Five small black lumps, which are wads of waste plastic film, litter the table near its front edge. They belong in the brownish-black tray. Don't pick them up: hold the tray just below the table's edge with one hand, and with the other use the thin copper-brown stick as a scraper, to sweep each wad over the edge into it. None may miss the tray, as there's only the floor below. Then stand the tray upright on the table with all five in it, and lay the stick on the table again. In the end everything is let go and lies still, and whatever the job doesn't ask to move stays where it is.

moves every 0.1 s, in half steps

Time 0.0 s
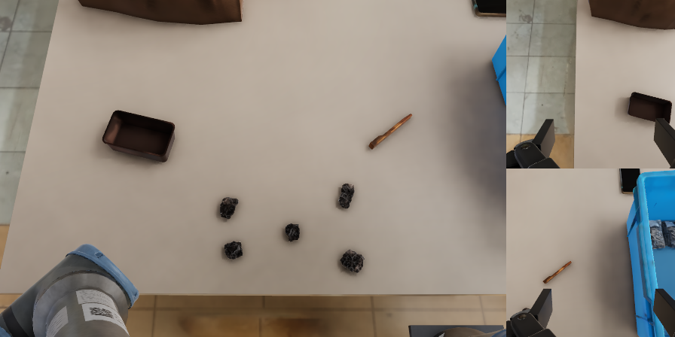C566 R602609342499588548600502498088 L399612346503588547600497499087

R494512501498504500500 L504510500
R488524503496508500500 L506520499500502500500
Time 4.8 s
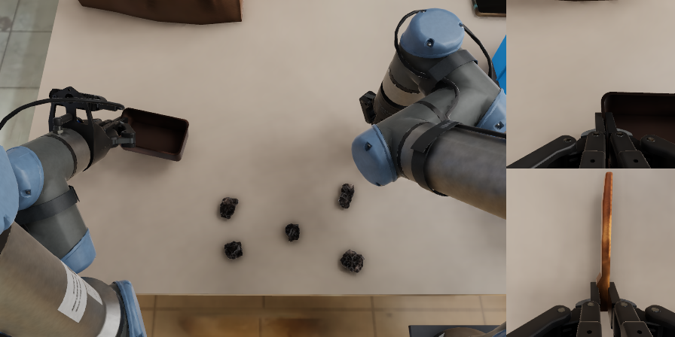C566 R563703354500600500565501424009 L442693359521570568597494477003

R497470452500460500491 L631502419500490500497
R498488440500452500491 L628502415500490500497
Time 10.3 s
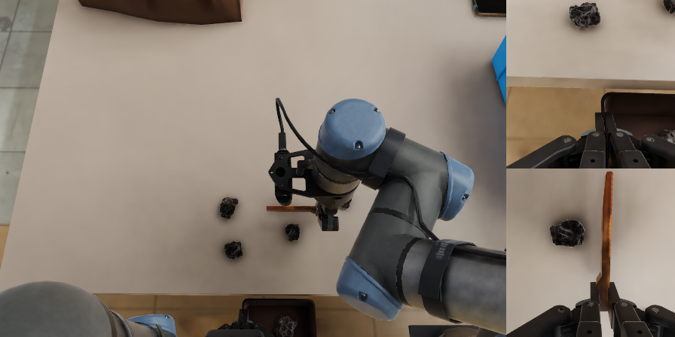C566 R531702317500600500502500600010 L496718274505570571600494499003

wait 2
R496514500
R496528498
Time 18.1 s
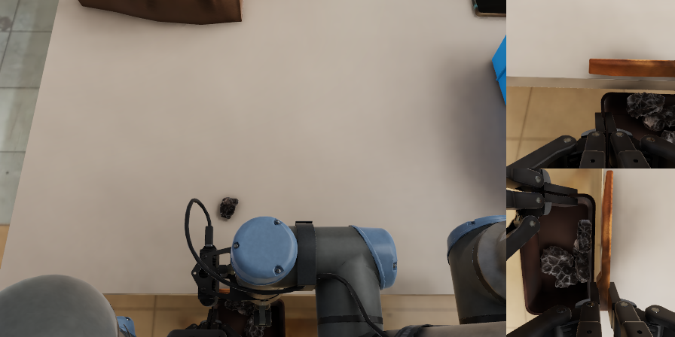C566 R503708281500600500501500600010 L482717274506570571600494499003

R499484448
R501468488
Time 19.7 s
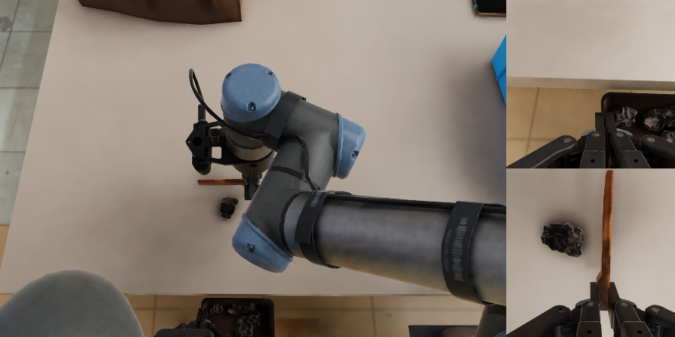C566 R500702331500600500499500600010 L477718275505570571600494499003

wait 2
R497512506498488500491
R493524511500478500491
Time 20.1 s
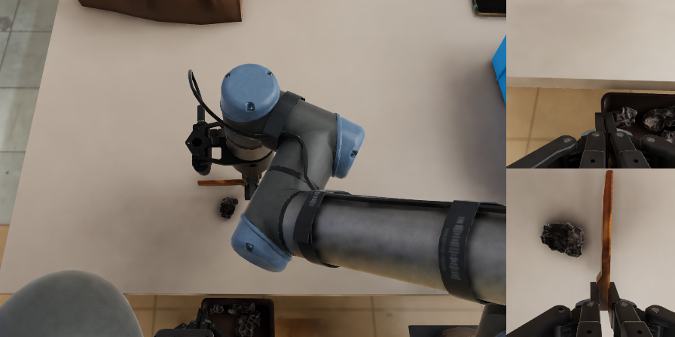C566 R499703332500600500495500600010 L477717275506570571600494499003

R493534509500482500491
R496534500500494500491
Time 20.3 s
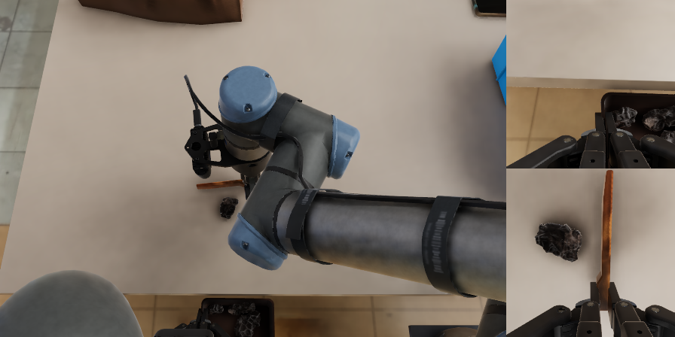C566 R499706332500600500490500600010 L477717275506570571600494499003

R503524474
R505512451
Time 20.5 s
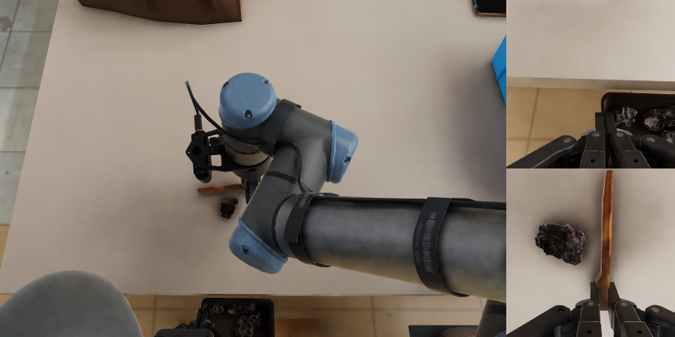C566 R499708330501600499490501600010 L477717275506570571600494499003

R511500404500502500491
R512498374500504500491
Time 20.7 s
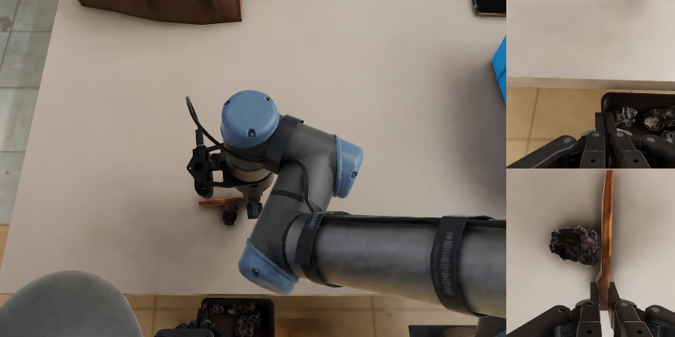C566 R500708321501600499491501600010 L477717275506570571600494499003

R513498348500508500491
R511500348500510502491
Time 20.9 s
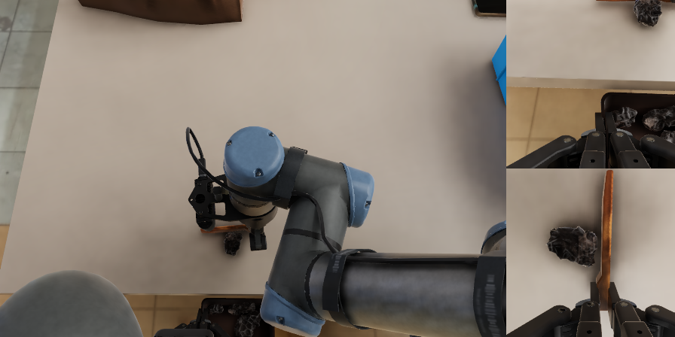C566 R501708308501600499493501600010 L477717275506570571600494499003

R509500344500514502491
R507500345500516502491
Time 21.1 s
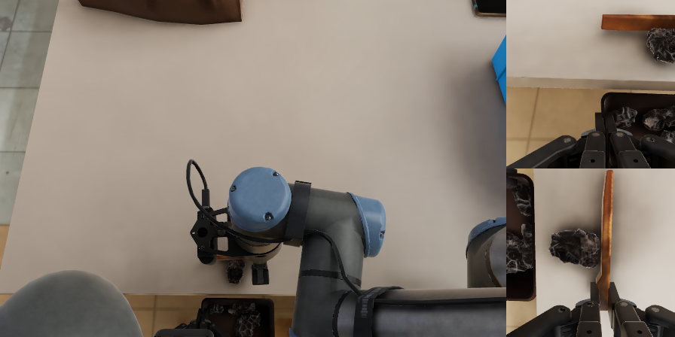C566 R502708294500600499498501600010 L477717275506570571600494499003

R502498359500512500491
R499498373
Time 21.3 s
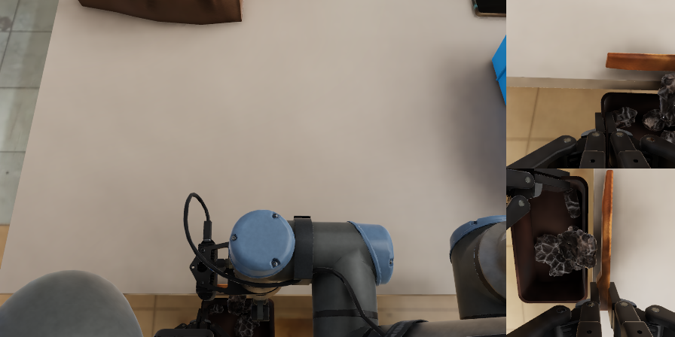C566 R502708283500600499501501600010 L477717275506570571600494499003

R499500426
R503502468
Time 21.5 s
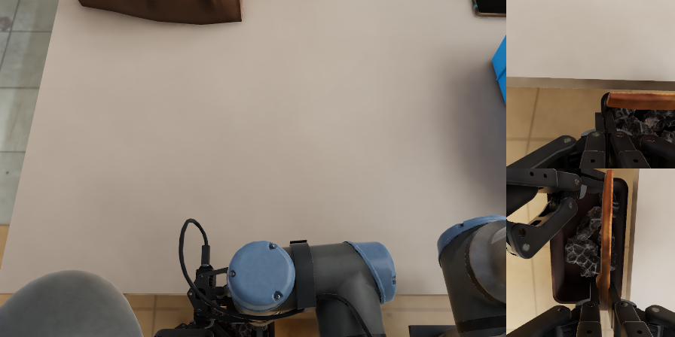C566 R502708274500600499502501600010 L477717275506570571600494499003

hold
hold
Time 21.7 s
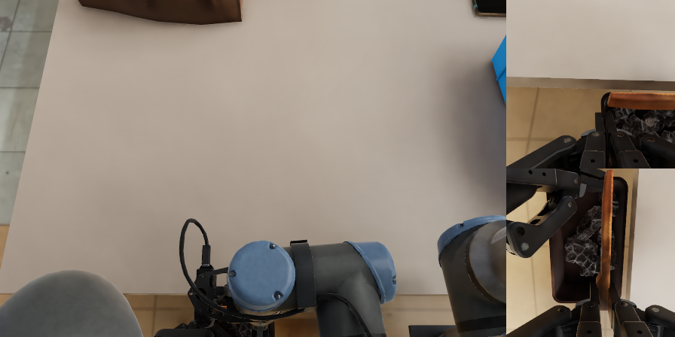C566 R502708274500600499502501600010 L477717275506570571600494499003

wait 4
R498488504
R499476510
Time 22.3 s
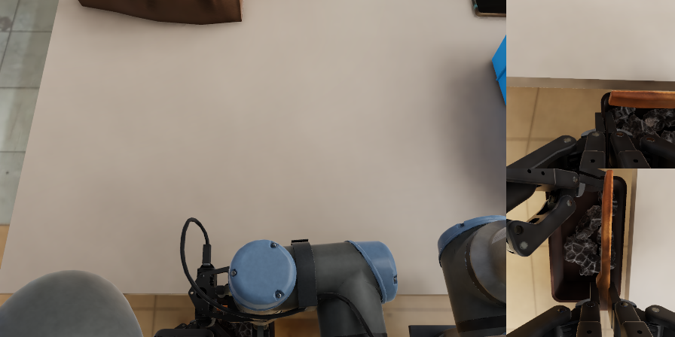C566 R502708274500600499502501600010 L477717275506570571600494499003

R505460534
R511454553
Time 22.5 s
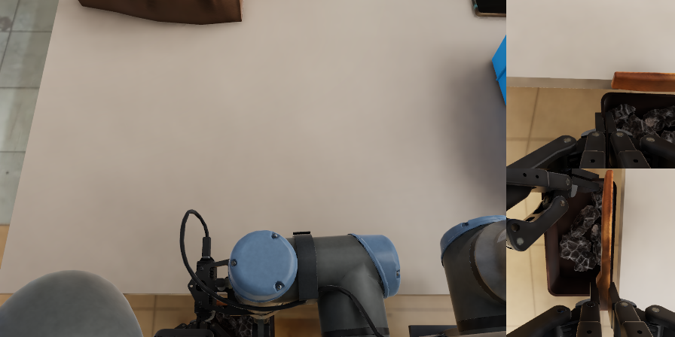C566 R503704278500600500502500600010 L477717275506570571600494499003

R524468584 L502490500
R532486599 L502478498
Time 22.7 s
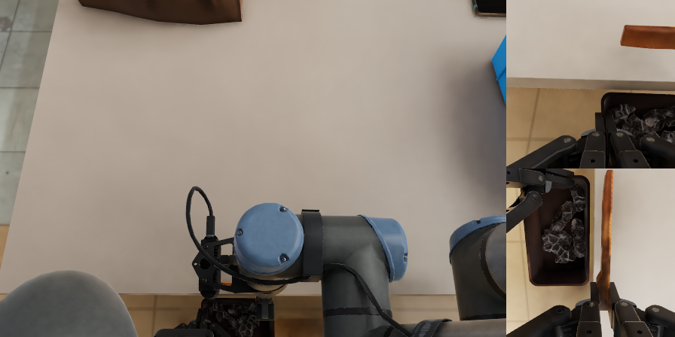C566 R505701285500600500502500600010 L477717275505570571600494499003

R539500613 L508450497
R537500613 L512430497
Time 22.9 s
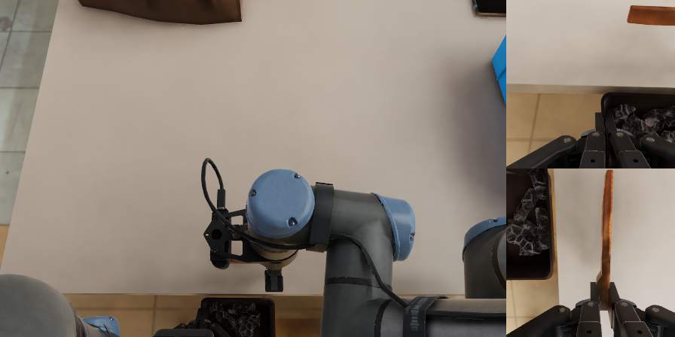C566 R509701296500600500502500600010 L478712274505571571600494499003

R537502613 L518412498
R535502611 L518408498
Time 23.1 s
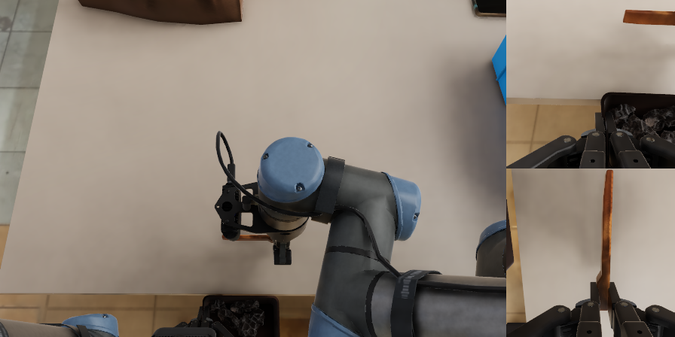C566 R512701306500600499502501600010 L479704274505571571600494499003

R535502611 L518426534
R535500611 L515446571
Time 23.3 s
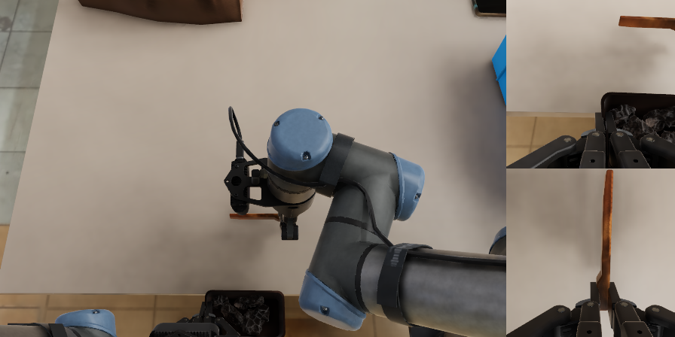C566 R516701316500600499502501600010 L481697277506570571600493499003

R530514596 L511480607
R524528576 L507494614
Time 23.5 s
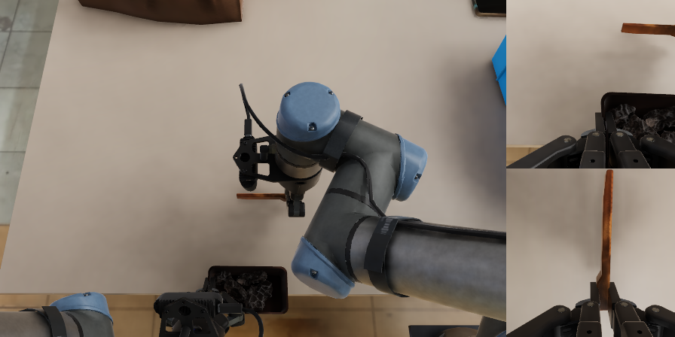C566 R519702325500600499502501600010 L482695287506570571600493499003

R512538541 L505512614
R504532520 L505518608
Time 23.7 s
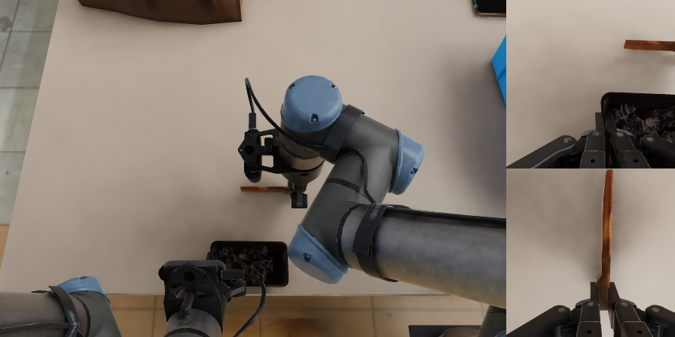C566 R520706328500600499502501600010 L483696297506570571600493499003

R498522502 L503530572
R502516500 L502538540
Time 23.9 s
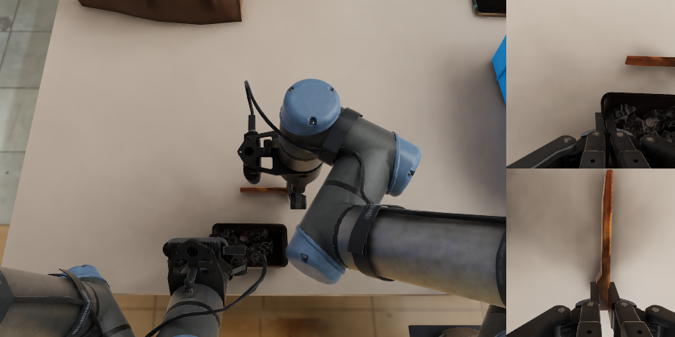C566 R519707328500600500502500600010 L483698304506570571600493499003

R502508500 L501534508
L498524502
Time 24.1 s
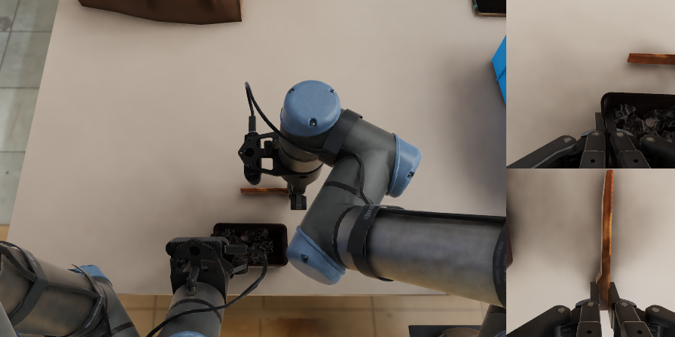C566 R520708328500600500502500600010 L483702305506570571600493499003

L500510500
L500504500
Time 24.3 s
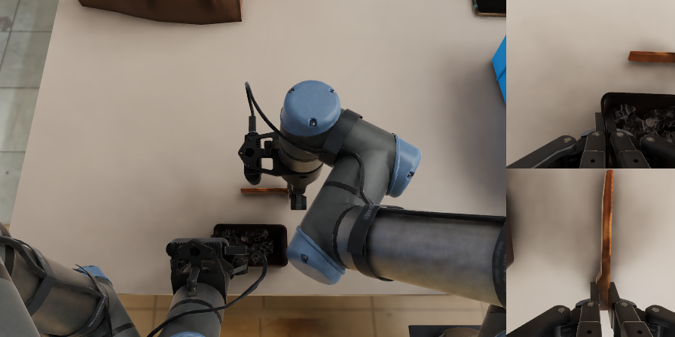C566 R520708328500600499502501600010 L483702305506570571600493499003

hold
hold
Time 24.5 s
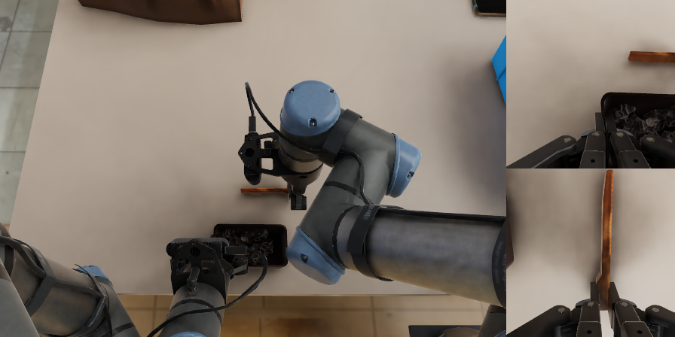C566 R520708328500600499502501600010 L483702305506570571600494499003

hold
hold
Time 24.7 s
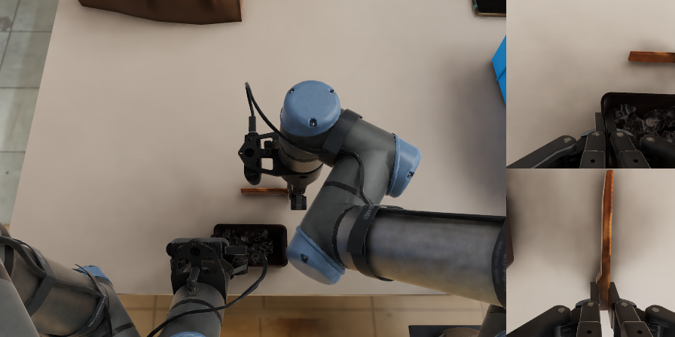C566 R520708328500600499502501600010 L483702305506570571600494499003

R500500500500500500527 L500500500500498500523
R498498500500500500527 L500500500500498500523
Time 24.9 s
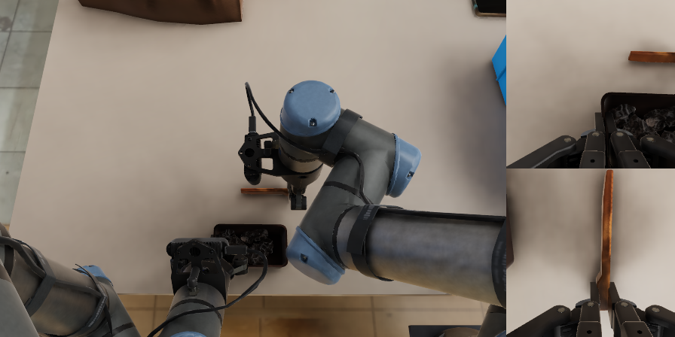C566 R520708328500600499502501600015 L483702305505570571600494499010

R498498500500500500527 L500500500500500500522
R500498500500500500517 L500500500500500500509
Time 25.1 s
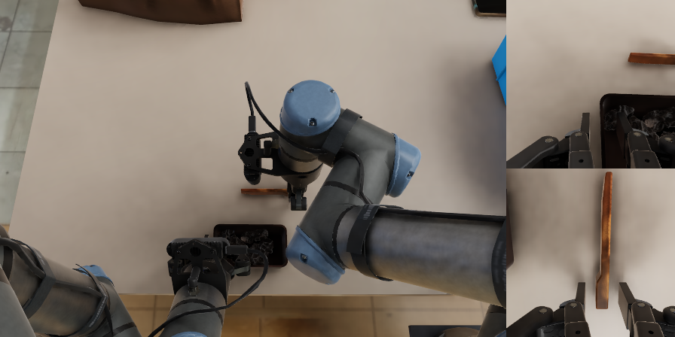C566 R520708328500600499502501600034 L483702305505570571600493499026

R500492500500500500505 L500492496
R500486500 L497484494
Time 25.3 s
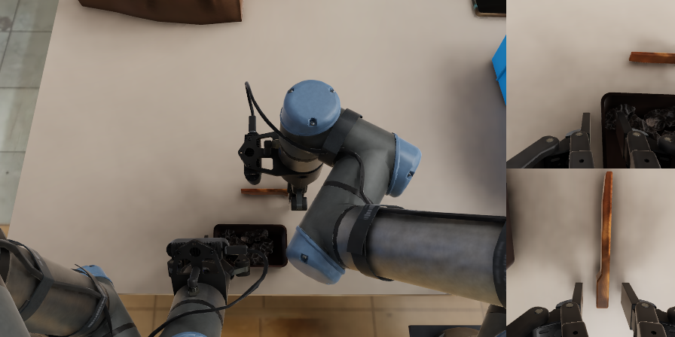C566 R520708328500600499502501600037 L483702304505571571600494499025

R500464500 L501460486
R502448500 L500444480
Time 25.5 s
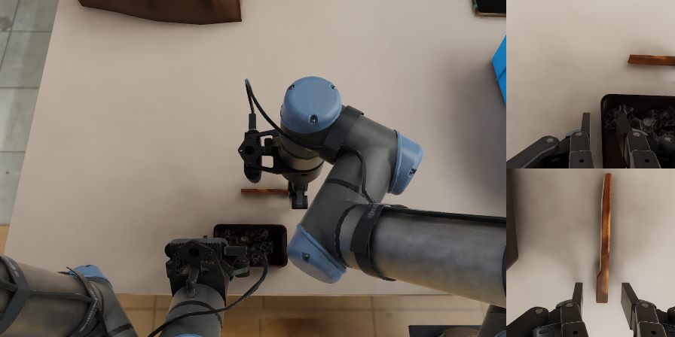C566 R520706328500600499502501600037 L483700304505571571600494500025

R510422499500500500512 L502428458502500500516
R518412500500500500512 L500428442502500500516
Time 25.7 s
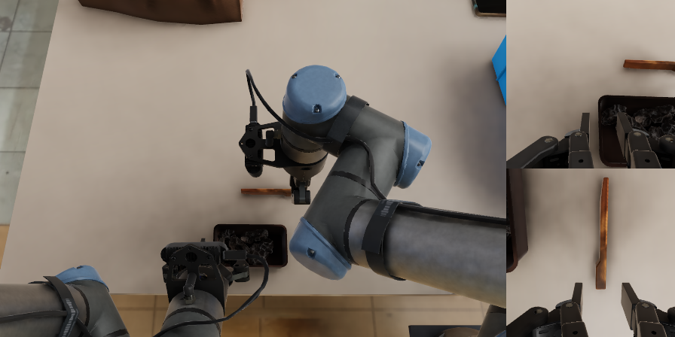C566 R520700328500600499502501600037 L483694301504571571600494500026

R522410500500500500520 L501432432500502500528
R520420500500500500509 L499438434500500498515
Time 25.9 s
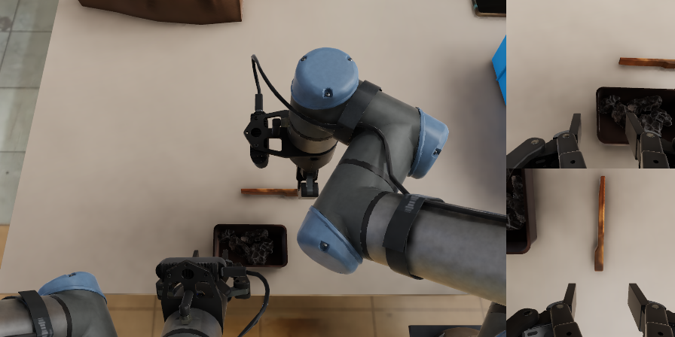C566 R523690328501600499502501600053 L483686293505571571600494499048

R516444500500500500511 L501456452500500498517
R510460501 L501470466502500498505
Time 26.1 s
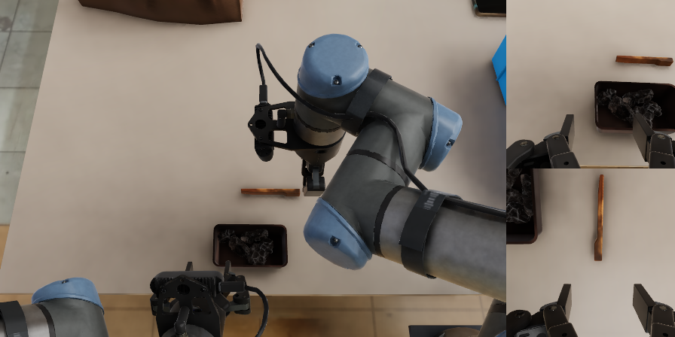C566 R524685328501600499502501600058 L483682288505570571600494499057

R504484502 L501488488
R500492500 L501494494
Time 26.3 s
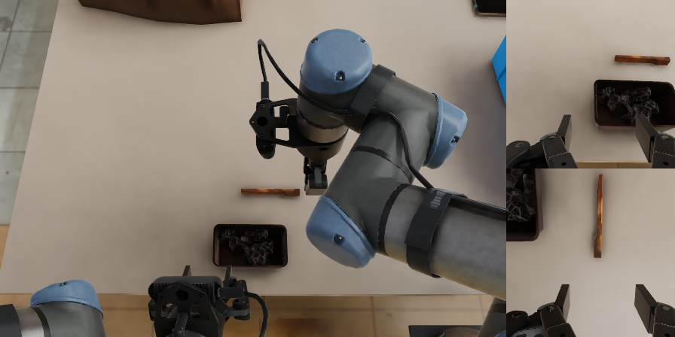C566 R525683328501600499502501600060 L483681287505570571600493499059

hold
hold
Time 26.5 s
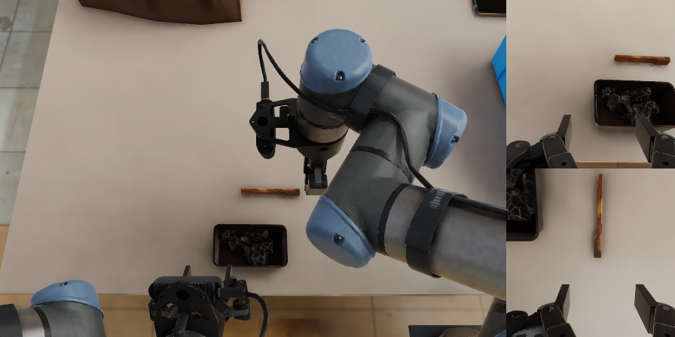C566 R525683328501600499502501600060 L483681287505570571600493499059

hold
hold
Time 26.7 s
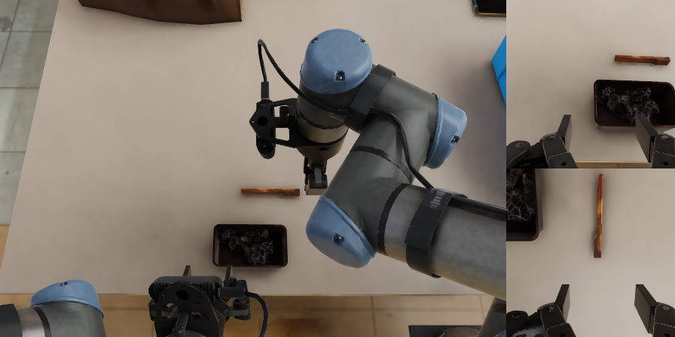C566 R525683328501600499502501600060 L483681287505570571600493499059

hold
hold
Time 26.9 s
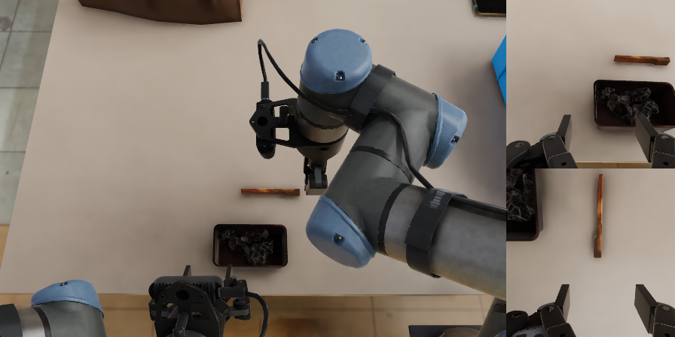C566 R525683328501600499502501600060 L483681287505570571600493499059

hold
hold
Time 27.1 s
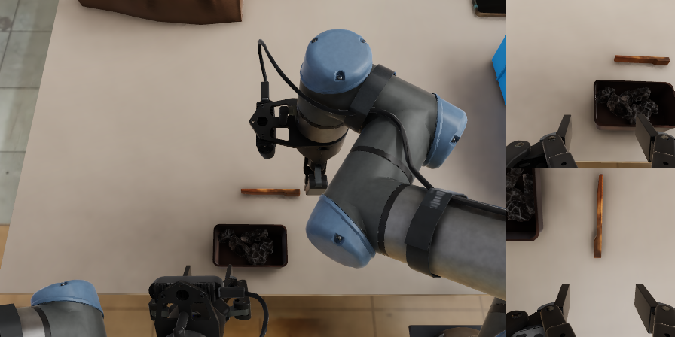C566 R525683328501600499502501600060 L483681287505570571600493499059

hold
hold
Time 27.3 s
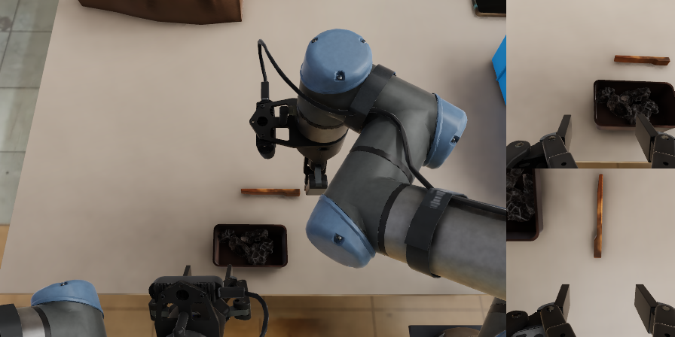C566 R525683328501600499502501600060 L483681287505570571600493499059

hold
hold
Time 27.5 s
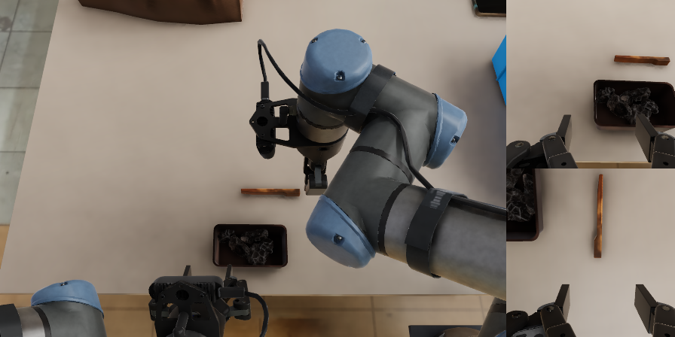C566 R525683328500600499502501600060 L483681287505570571600493499059

done
